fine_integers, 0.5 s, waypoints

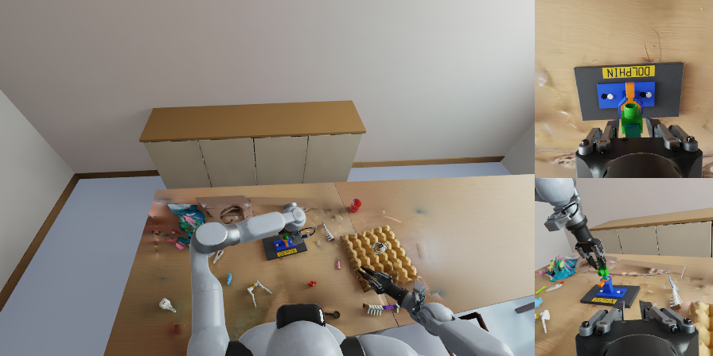R 346 -338 214, 74 59 -32, 57 -80 -17, 23. L 565 -38 138, 27 6 -96, -20 98 0, 39. Camera -54 53 1290, 66 -1 -75, -4 -100 -2
34631,-33770,21358,-21555,-5420,-14461,2260,56515,-3774,13793,-2919,28524,474,3898

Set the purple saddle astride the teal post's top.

34634,-33774,21359,-21549,-5421,-14469,2347,54641,327,15530,-1343,28240,30,4638
